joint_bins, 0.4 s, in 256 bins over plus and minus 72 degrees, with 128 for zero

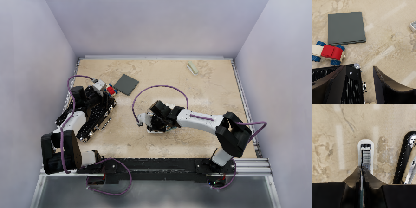R joints 54 94 58 -26 -17 -32, 184 3 63, 2 52 -85, 100 0 2, 1. L joints 10 77 35 10 44 22, 356 261 131, 73 -56 -39, -61 -79 1, 49. Camera -135 4 957, 47 0 -88, 0 -100 0

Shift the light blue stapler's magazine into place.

130 133 133 123 132 129 0 128 128 128 128 128 128 144
